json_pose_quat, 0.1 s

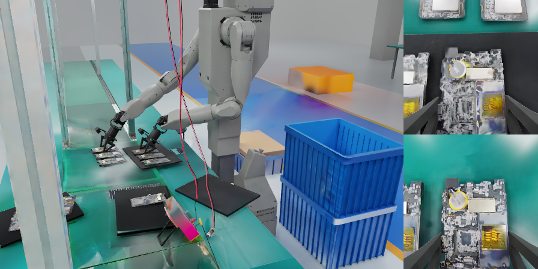R 742 -157 36, 56 6 -82, 10 -100 0, 71. L 520 -31 37, 66 7 -75, 11 -99 -1, 72. Base. Camera 959 2019 895, -35 -87 -34, -93 37 0
{"right": {"position": [0.742, -0.157, 0.036], "rotation": [0.017, -0.954, -0.046, -0.296], "gripper": 0.071}, "left": {"position": [0.520, -0.031, 0.037], "rotation": [0.022, -0.934, -0.048, -0.354], "gripper": 0.072}, "base": [0.000, 0.000, 0.000]}

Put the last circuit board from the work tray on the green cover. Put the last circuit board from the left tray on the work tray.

{"right": {"rotation": [0.016, -0.954, -0.046, -0.297], "gripper": 0.090}, "left": {"position": [0.520, -0.030, 0.035], "rotation": [0.021, -0.934, -0.049, -0.354], "gripper": 0.090}}
